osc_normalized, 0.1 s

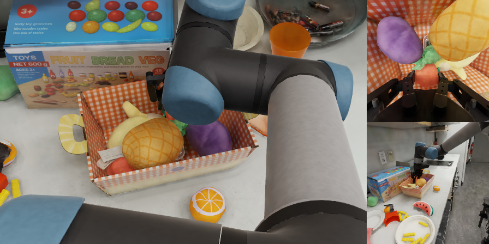R 663 -142 66, 17 14 -98, 17 97 17, 46. Camera 154 1 775, 55 -16 -82, -29 -96 0

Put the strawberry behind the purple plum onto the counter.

[-0.002, -0.003, 0.033, 0.000, 0.000, 0.000, 0.87]
